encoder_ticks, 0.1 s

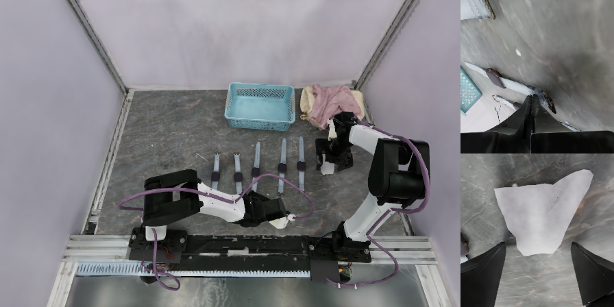R joints -3 105 63 -40 1 0, 316 -321 20, 15 -1 -99, -4 -100 0, 78. L joints -78 109 54 -10 -32 44, 181 -28 16, 58 -26 -77, -70 33 -64, 2. Camera -128 25 869, 50 6 -87, 6 -100 -3
2019,3242,2765,1593,2062,2049,78,1162,3283,2662,1936,1686,2548,2

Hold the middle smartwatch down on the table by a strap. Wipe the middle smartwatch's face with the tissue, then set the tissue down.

2020,3346,2910,1428,2062,2052,78,1163,3289,2659,1932,1694,2547,3
